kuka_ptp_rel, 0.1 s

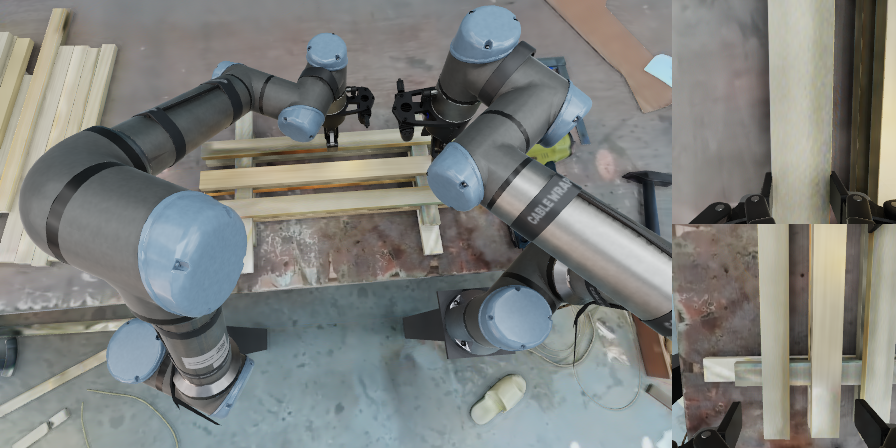R joints -50 -69 -120 -81 90 -50, 344 -239 237, 0 0 -100, 100 0 0, 88. L joints -117 -116 -97 -57 90 64, 492 -40 74, 0 0 -100, -100 1 0, 46. Camera -3 -24 895, 30 -1 -95, -8 -100 -1

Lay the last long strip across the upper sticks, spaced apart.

R: GRIP(87.1)
L: PTP_REL {A1 -0.01, A2 -0.05, A3 0.08, A4 -0.08, A5 0.03, A6 -0.06}
L: GRIP(63.3)
